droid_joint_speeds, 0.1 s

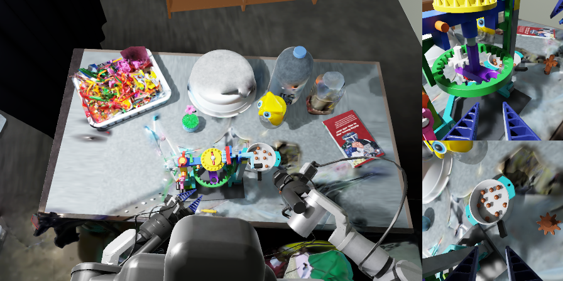R joints -17 -70 30 -129 -30 58 12, 405 -256 212, 65 8 -76, -48 -74 -48, 32. L joints 9 35 -38 -113 -25 3 50, 333 30 184, 73 -64 -23, -66 -75 0, 29. Camera 39 -12 1326, 40 0 -91, 5 -100 2

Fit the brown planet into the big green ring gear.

[-0.04, 0.56, 0.37, 0.03, 1.00, 0.78, -0.08, 0.69, 0.00, 0.00, 0.00, 0.00, 0.00, 0.00, 0.00, 0.71]
